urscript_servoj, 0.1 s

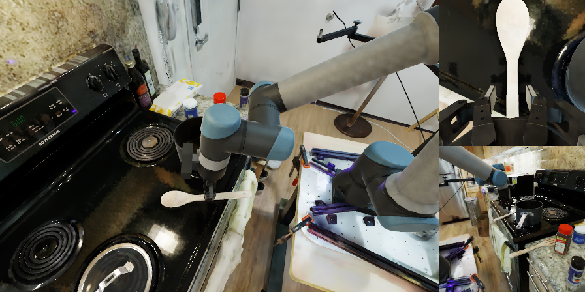R joints -163 -80 113 -131 -89 -10, 470 290 287, 12 6 -99, 45 -89 0, 42. Camera 315 551 845, 26 -59 -76, -91 -41 0
servoj([-2.8448, -1.3949, 1.9743, -2.2842, -1.5454, -0.1715])
rq_move(130)

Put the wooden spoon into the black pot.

servoj([-2.8454, -1.3610, 1.9897, -2.3305, -1.5455, -0.1723])
